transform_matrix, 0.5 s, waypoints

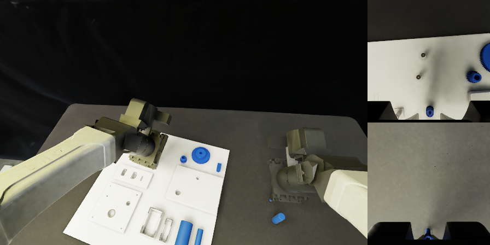R 378 -244 34, 32 1 -95, 0 -100 -1, 10. L 446 117 44, 41 -12 -90, -28 -96 0, 34. Camera 198 -25 569, 62 9 -78, 10 -99 -3
right matrix: 0.949 0.004 0.315 0.378 0.001 -1.000 0.009 -0.244 0.315 -0.008 -0.949 0.034; gripper: 0.010
left matrix: 0.866 -0.281 0.414 0.446 -0.253 -0.960 -0.122 0.117 0.432 0.001 -0.902 0.044; gripper: 0.034

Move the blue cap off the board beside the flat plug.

right matrix: 0.941 0.004 0.337 0.382 0.003 -1.000 0.004 -0.248 0.337 -0.002 -0.941 0.034; gripper: 0.000
left matrix: 0.877 -0.289 0.383 0.445 -0.266 -0.957 -0.115 0.117 0.400 -0.001 -0.916 0.025
